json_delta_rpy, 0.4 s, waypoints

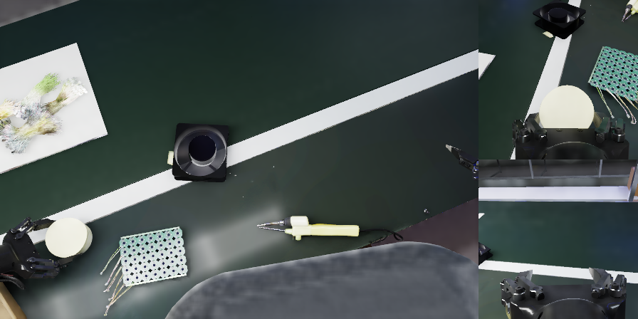R 302 -421 243, 74 38 -55, 41 -91 -6, 88. L 274 317 48, 26 -59 -76, -90 -43 3, 77. Camera 110 1 954, 28 -5 -96, -16 -99 0

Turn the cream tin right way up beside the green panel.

{"right": {"position": {"x": 13.5, "y": 107.3, "z": -7.0}, "rotation": {"roll": 16.5, "pitch": -4.3, "yaw": 7.9}}, "left": {"position": {"x": 32.9, "y": -63.6, "z": 50.7}, "rotation": {"roll": -20.8, "pitch": 14.8, "yaw": 7.3}, "grip": 0.43}}
